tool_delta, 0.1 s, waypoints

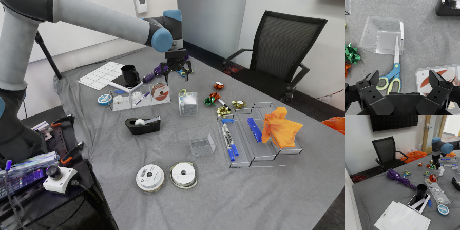R -6 476 765, 2 98 -21, -100 1 -5, 85. Camera 613, -4 67 74, 100 6 0

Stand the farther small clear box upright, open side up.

R510504535497538501501
